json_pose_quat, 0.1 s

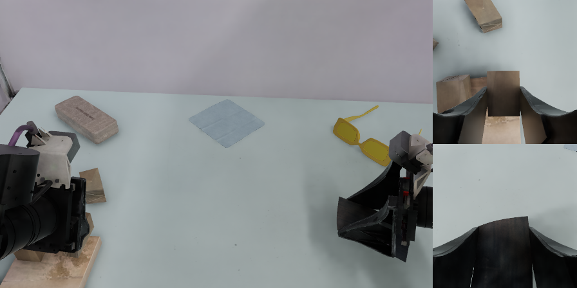R 337 -189 96, 33 90 -27, 94 -34 -1, 61. L 303 243 84, 77 -8 -63, -10 -100 0, 38. Camera -34 7 565, 75 3 -67, 5 -100 1
{"right": {"position": [0.337, -0.189, 0.096], "rotation": [0.348, -0.655, -0.455, -0.493], "gripper": 0.061}, "left": {"position": [0.303, 0.243, 0.084], "rotation": [0.022, 0.902, -0.042, 0.429], "gripper": 0.038}}

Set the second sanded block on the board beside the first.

{"right": {"rotation": [0.349, -0.654, -0.455, -0.493], "gripper": 0.043}, "left": {"position": [0.305, 0.250, 0.075], "rotation": [0.009, 0.895, -0.016, 0.446], "gripper": 0.000}}
